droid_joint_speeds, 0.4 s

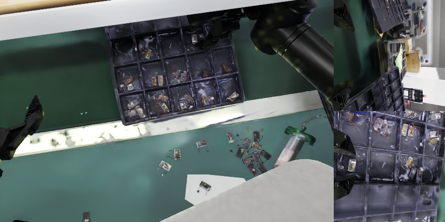R joints -58 -25 55 -65 17 15 65, 626 -110 115, 25 37 -90, 94 11 31, 38. L joints 45 71 12 -119 61 -10 12, 482 348 218, 93 -24 -27, -26 -97 -1, 92. Camera 151 50 861, 33 -5 -94, -16 -99 0

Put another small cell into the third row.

[0.01, -0.01, -0.01, -0.03, 0.00, -0.01, 0.00, 0.66, 0.00, 0.00, 0.00, 0.00, 0.00, 0.00, 0.00, 0.00]
